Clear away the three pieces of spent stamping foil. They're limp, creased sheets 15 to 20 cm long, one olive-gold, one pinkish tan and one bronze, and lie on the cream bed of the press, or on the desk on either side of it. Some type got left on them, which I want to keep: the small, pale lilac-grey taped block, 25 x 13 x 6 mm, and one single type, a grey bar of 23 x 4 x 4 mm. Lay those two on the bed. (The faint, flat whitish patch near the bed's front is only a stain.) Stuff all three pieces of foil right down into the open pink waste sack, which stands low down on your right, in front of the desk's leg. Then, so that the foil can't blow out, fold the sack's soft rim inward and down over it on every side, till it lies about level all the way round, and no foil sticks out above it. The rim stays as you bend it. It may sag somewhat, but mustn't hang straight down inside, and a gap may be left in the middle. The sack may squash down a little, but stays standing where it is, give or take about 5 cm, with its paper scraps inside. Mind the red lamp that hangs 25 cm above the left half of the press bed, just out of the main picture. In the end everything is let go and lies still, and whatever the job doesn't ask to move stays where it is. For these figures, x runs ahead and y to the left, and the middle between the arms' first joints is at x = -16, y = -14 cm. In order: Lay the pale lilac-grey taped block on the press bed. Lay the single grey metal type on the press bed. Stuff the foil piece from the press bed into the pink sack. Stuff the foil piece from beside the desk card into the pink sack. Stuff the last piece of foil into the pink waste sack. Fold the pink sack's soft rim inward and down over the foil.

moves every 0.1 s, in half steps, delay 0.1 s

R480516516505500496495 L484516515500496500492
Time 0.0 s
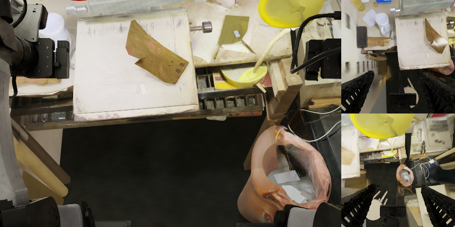C563 R571644346502588548600499497094 L438649350501589546600499500094

R463532533508500494495 L468532531500492500492
R459532536511502491500 L464536535500492500500
R465520546520508489493 L454540545500490500490
R468512552525512487493 L451538550503490500490
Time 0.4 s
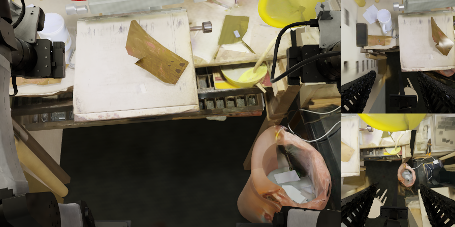C563 R564653348502589545600497502088 L434654353499590544600499504084

R461518560528512487500 L445544556503490500494
R478506549524512491500 L460532543504494502500
R481504552526514491493 L460532546504494502489
R476506559528514490493 L455532547506494501490
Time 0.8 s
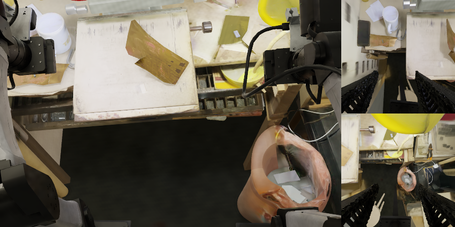C563 R556659354506587550600492502082 L427661359497590543600499510074

R459524564525510490500 L443544554504490502495
R473512553522510492500 L456536541503494500500
R480516560522512492493 L459536544503494500489
R476522566522512492493 L453534546504492502489
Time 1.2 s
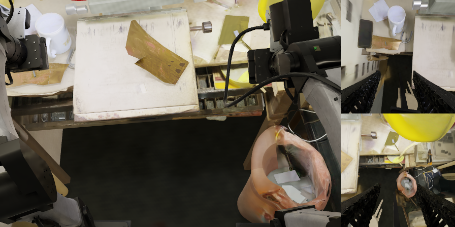C563 R550664360510582556599487501075 L421667365495591542599498514065

R463534572521510491500 L445544553503490500494
R474522557518510493500 L456534541501492502500
R478520562520510496493 L455534539504492502490
R478520567523512497493 L450534543505490503490
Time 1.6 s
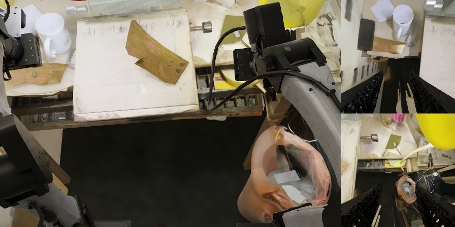C563 R545671367514579559599483500069 L415674372494591541598498518055

R470534577522510495500 L441544551504486502494
R477526560517508496500 L454538538501488502500
R484524562517508499492 L456540538501488502489
R484522569520508499492 L456536541505486503489
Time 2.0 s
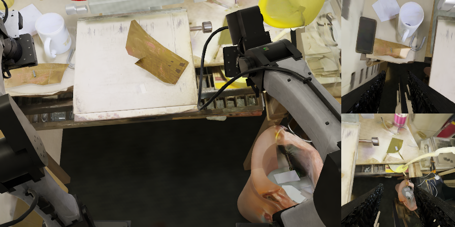C563 R540678375516576562598481498062 L410682377494592540598498521044

R480536580520508499500 L448550547505484503494
R484528562516506500500 L455540537504486502500
R488526564517506502493 L458546534503486503490
R490522570518506503493 L461550534504486505490
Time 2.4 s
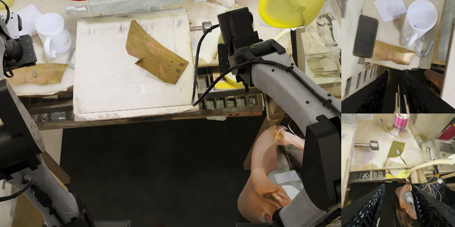C563 R538685384517574565598480497055 L405690382492592539597498526034

R490536583518504503500 L461566537503484503495
R495524566515504503500 L467556527501486502500
R497516572518502506493 L471554521501488502492
R503508583520502509493 L471546518501488502492
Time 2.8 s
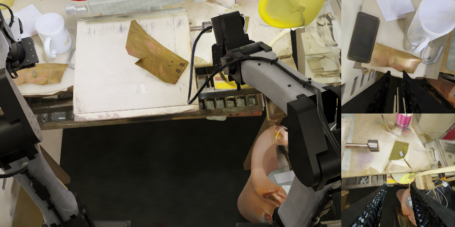C563 R536693391517573566598481496048 L402698387489591539595498531026

R503522596522500511500 L469554522501486502500
R496510578518498509500 L473546514498488501500
R496506581520494512493 L479530506498492501500
R498496587523490515493 L483512501501494502500
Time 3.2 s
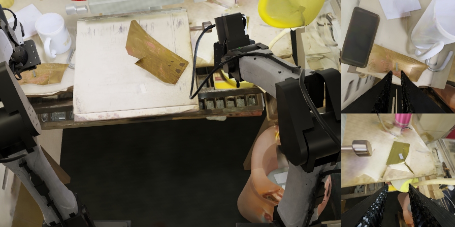C563 R538701399517572568598483494044 L400704390488591539594498534020

R505500591523490515500 L484506500501494502500
R505506581519490513500 L486508499
R500500570519490513495 L486508496
R495490563519490513495 L489508496
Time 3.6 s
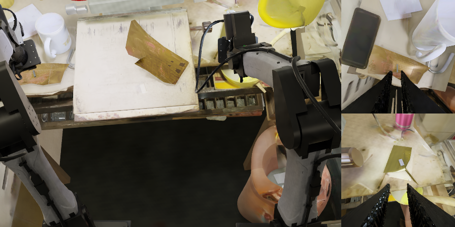C563 R540706408511570571599489496036 L399705391487591540594498535020

R498486558517490512500 L492508496
R500484554516492510500 L497508497
R498486548515492509500 L500506500
R498486545515492509500 L500504500
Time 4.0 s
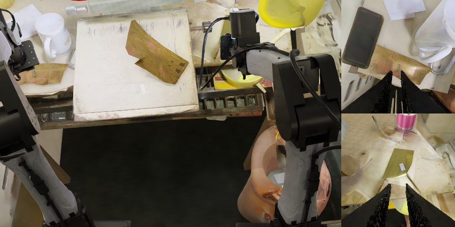C563 R541708412506568573600493498033 L398705390486591539593499537020

R499488542514492507500
R501488543514494507500
R500486541514494507500
R498482535514496504500
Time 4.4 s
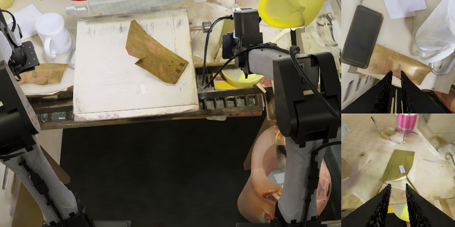C563 R542710414503567574600496500033 L398706390486591539593499537020

R497480531513496503500
R496478529513496503500
R497480528510498502500
R497480528510498502500
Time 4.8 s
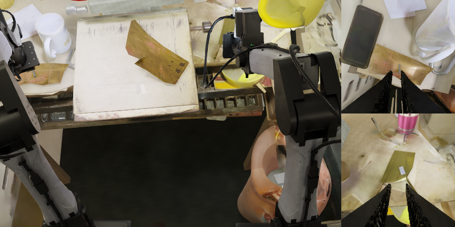C563 R542709415501566575600497501033 L398706390486591539593499537020

R498484523510498502500
R500490513506498501500
R499498506
hold
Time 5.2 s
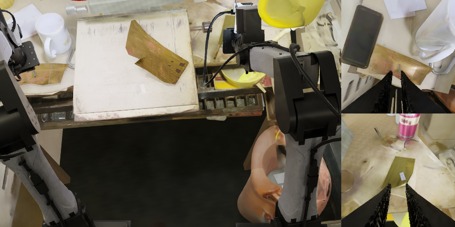C563 R541707418500563577600498502033 L398706390486591539593499537020

hold
hold
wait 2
R508512522501496502500 L505518503501498502500
R513524538503492500500 L508534506
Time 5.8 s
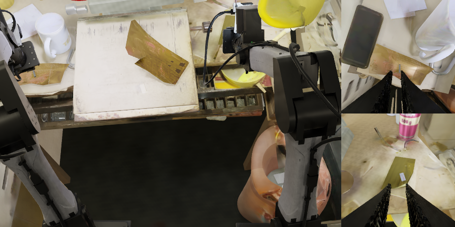C563 R541707419500563578600497503033 L398706390486591539593499537020

R518530544503490500500 L510544510504496502500
R516532536500490500494 L514548507
R507524528503490500494 L513542510
R499512521503490500500 L509528511
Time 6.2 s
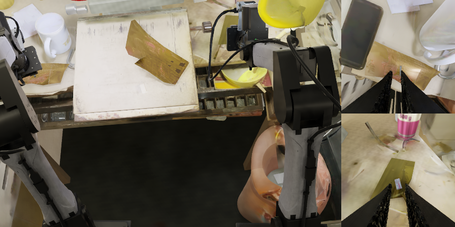C563 R545713425497563578600498506029 L397711390485591539592499539020

R496514514503492500500 L510522512
R496514511 L512522508
R499516508 L514526504
R501518507 L515528503
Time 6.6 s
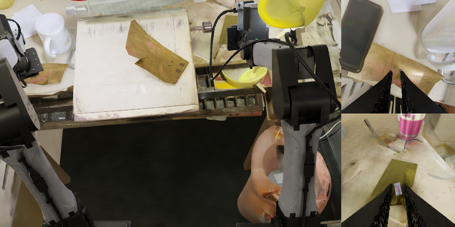C563 R544715428494562578600498509027 L397714391484590540592499540020

R502516506 L515528503
R502516506 L515528503
R503518503 L517528502
R503520500 L517526499
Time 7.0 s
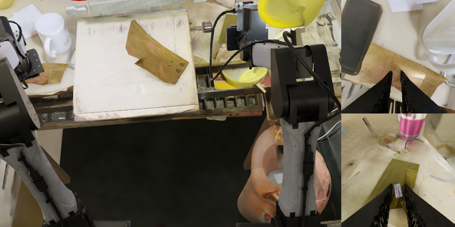C563 R544716429494561579600498510027 L396715392483590541592498540020

R503520497 L519526498
R503518495 L519526495494502499500
R502518493 L519526495493502498500
R504518492 L521526494493502498500
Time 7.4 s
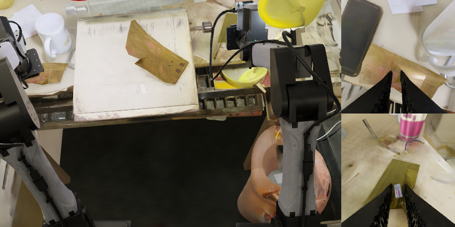C563 R544716430494560580600498510027 L396715392483589542592498540020

R504518492 L519526492493502498500
R504518492 L519524492495502497500
R502518493 L517524489493502495500
R502518493 L515522487492502494500
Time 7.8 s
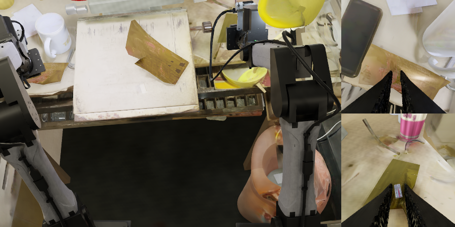C563 R544716430493560580599498510027 L396715393481588543591500540020

R504516492 L515522487492502494500
R504516492494502499500 L515522487492502494500
R504516492494502499500 L514522486491502495500
R504516492 L514522486491502495500
R501516492 L514522486491502495500
R501516492 L514522486491502495500
R501514492 L514522486491502495500
R501514492 L514522486491502495500
R501514492 L514522486491502495500
R501514492 L514522486492502494500
R501514492 L514522486492502494500
R501514492 L514522486491502495500
R501514492 L514522486491502495500
R501514492 L514522486491502495500
R501512492494500499494 L514508486488504492500
R501510492494500499494 L514496486483504488500
R502510493496500498475 L521492488484504490505
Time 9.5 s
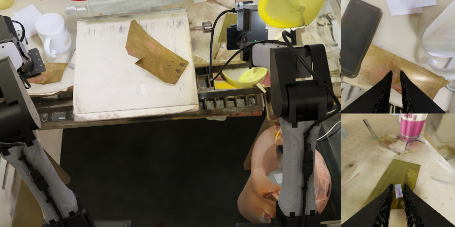C563 R544716430493560580599498510023 L396716394481589542591500541020

R503508495496502498478 L528488490487504490505
R503490487496502498488 L531490490491504492508
R502476483496502498488 L529490492492504494506
R502468480496502498488 L526490491492502494500
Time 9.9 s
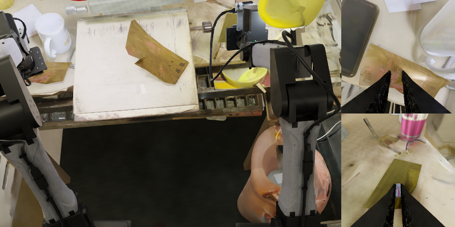C563 R544716430492560580599499511012 L398716394483590540592500540027

R500462474 L521490491493502495500
R497458471 L517490489493502495500
R496454473 L514490489495502494500
R495450475 L514490489495502494500
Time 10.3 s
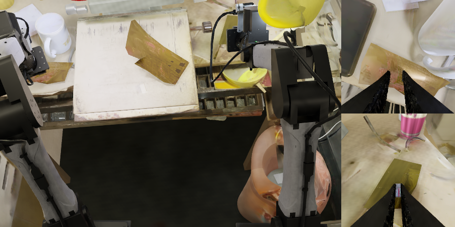C563 R544716428493562578599498510012 L399716394483590539592500540029

R495446478 L514490489495502494500
R493442482 L514490489495502494500
R493438485 L512490490496502495500
R495438491508502501490 L509490492
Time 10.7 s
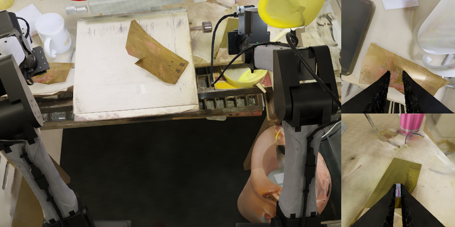C563 R545716424494564577599498510012 L400716393484591538592499540029

R493438495508500501490 L506490495
R493438501510500502490 L503490497
R493436504510500502490 L502490499
R490438503511500501490 L498490501
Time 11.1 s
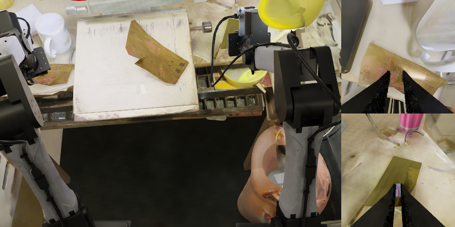C563 R545717423494565576600498510012 L401716392486592536592498539029

R490436503511500501490 L495490504
R491438505511500501490 L494492505
R491440508511500501490 L492490506
R492440509511500501490 L492492506
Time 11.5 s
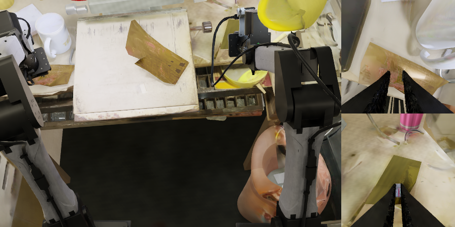C563 R545716422494566575600498510012 L402716392487593536592498539029

R492440512514500501490 L495492507
R494442518515500503490 L495492507
R495446522517500502490 L494492505
R495458522515500503490 L494494505
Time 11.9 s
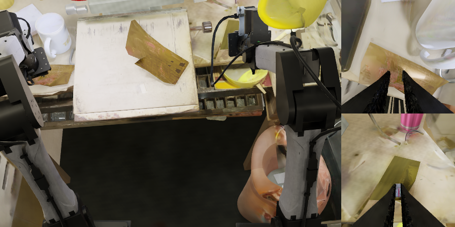C563 R545714421494567574600498510012 L402716392487593536592498539029

R495472519513500503490 L495494504
R497478518511500501490 L495496504
R497480518511500501490 L495496504
R497482515508500501490 L495496504
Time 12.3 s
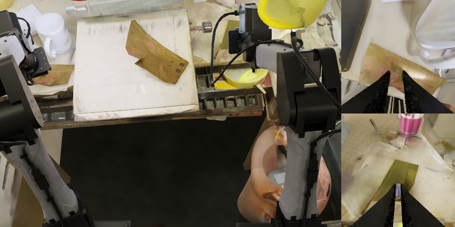C563 R544711422494565576600498509012 L402716392487592536592498539029

R499486511506500501490 L495496504
R499490508 L497496503
R501492507 L497496503
R499494506 L497498503
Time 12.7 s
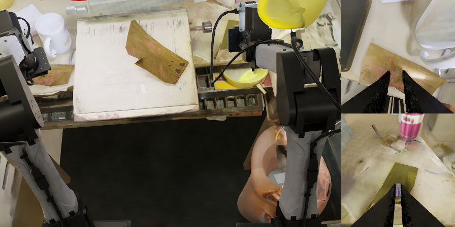C563 R544710423494563578600498509012 L402715392487592536592498539029

R500498503 L497498503
hold
hold
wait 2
L500486503
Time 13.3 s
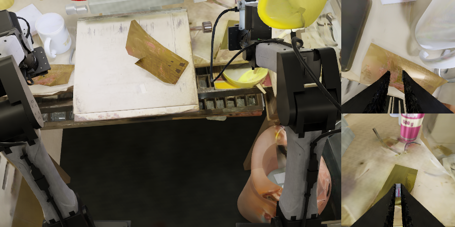C563 R544709423494562578600498509012 L402715392487592536592498539029

L498472501
L503470503
L505472503
L516482507
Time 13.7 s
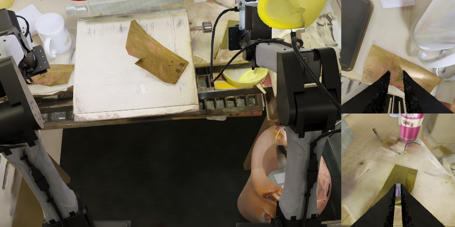C563 R544709423494562578600498509012 L402713392486592537592498539029

L526490513
L523498509
L512506506
L501516502
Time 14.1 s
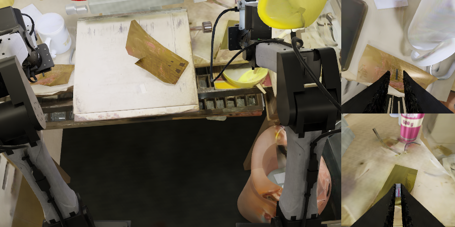C563 R544709423494562578600498509012 L405713393487592538592497538029

L497524500
L497530500
L496534498
L497530500496498501494
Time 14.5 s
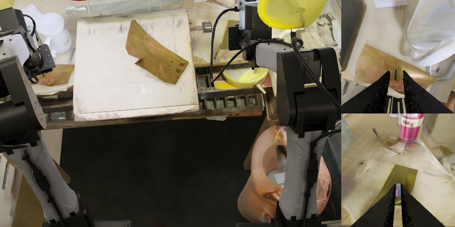C563 R544709423494562578600498509012 L405714393487591538592497538029

L497526500496498501494
L496526498
L496526498494498499500
L497526497494498499500
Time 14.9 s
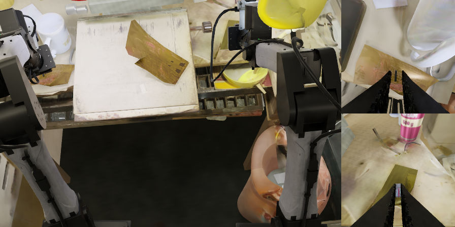C563 R544709423494562578600498509012 L405714394487591539592497538024

L497526497493498501500
L497526497494498499493
L497526497494498499493
L500522497
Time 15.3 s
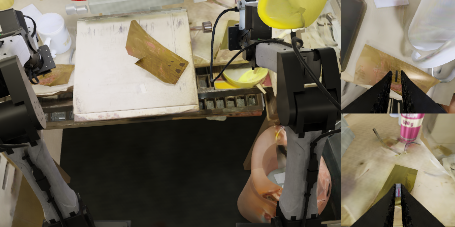C563 R544709423494562578600498509012 L405715393486591538592498539019

L500512500
L500506500
L502504499
L502504499497500500482
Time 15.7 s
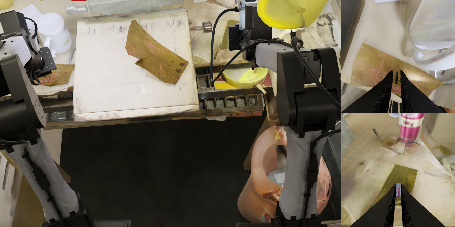C563 R544709423494562578600498509012 L405717393486592537592498539018

L502504499497500500482
L502504499497502500495
L503504497
L503504497
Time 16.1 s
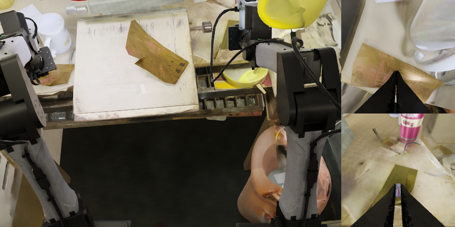C563 R544709423494562578600498509012 L405717394486592537592498539003

L503504497
L502480496
L502458493
L503438485
L502418480
L502424483
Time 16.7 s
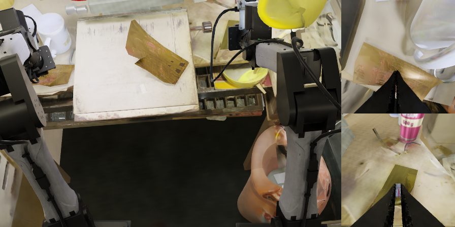C563 R544709423494562578600498509012 L405716392487593534592499540003

L498426491508500501497
L496428498513500503497
L495428504514500504497
L495428507517502505497
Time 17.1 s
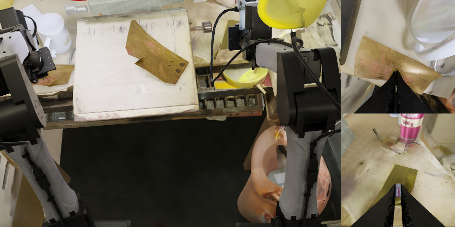C563 R544709423494562578600498509012 L406715390488595530592499540003

L494428508517502505497
L495434509514502504497
L499454508510502502497
L499476506
